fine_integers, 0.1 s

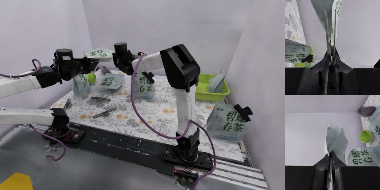R 371 127 305, 93 36 -9, -7 -7 -100, 0. L 259 198 309, 100 2 -9, 9 7 99, 12. Camera -365 -186 576, 80 17 -57, 20 -98 -1
37147,12666,30489,-14580,9578,-9263,42,25931,19768,30935,12106,13282,11316,1230

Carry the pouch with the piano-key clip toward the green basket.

37147,12666,30489,-14580,9579,-9263,0,25967,20056,31050,12042,13355,11514,0
